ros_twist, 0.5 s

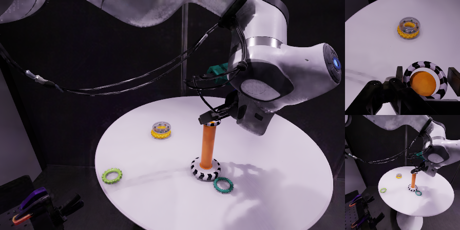R 648 -162 212, 13 75 -65, 98 -17 -1, 61. Camera 186 -479 525, 61 63 -48, 72 -70 0

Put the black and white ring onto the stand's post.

twist: {linear: {x: 0.004, y: -0.001, z: -0.059}, angular: {x: 0.00, y: 0.00, z: 0.00}}
gripper: {position: 0.045}
